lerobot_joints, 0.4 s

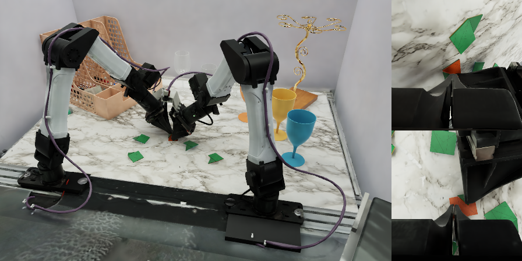R joints 36 110 56 1 -40 -41, 279 12 21, -1 79 -61, 100 1 -1, 0. L joints -27 112 62 -13 31 -42, 308 35 26, 12 -63 -77, 8 -77 64, 0. Camera -641 -243 687, 81 16 -56, 19 -98 0
{"right_j1.pos": 36.1, "right_j2.pos": 109.7, "right_j3.pos": 55.6, "right_j4.pos": 0.8, "right_j5.pos": -39.7, "right_j6.pos": -41.2, "right_grip.pos": 0, "left_j1.pos": -26.7, "left_j2.pos": 112.0, "left_j3.pos": 62.5, "left_j4.pos": -12.7, "left_j5.pos": 30.6, "left_j6.pos": -41.7, "left_grip.pos": 0}

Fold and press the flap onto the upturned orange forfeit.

{"right_j1.pos": 36.3, "right_j2.pos": 109.7, "right_j3.pos": 55.2, "right_j4.pos": 0.8, "right_j5.pos": -38.3, "right_j6.pos": -40.8, "right_grip.pos": 0, "left_j1.pos": -27.0, "left_j2.pos": 115.1, "left_j3.pos": 63.6, "left_j4.pos": -13.4, "left_j5.pos": 30.7, "left_j6.pos": -41.8, "left_grip.pos": 0}
